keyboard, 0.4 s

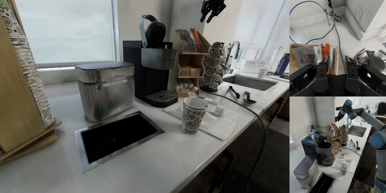R 362 -155 823, -14 79 59, 98 1 21, 35. Camera 305, 1 40 91, 100 -3 0

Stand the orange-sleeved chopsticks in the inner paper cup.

> a6 r1 w1
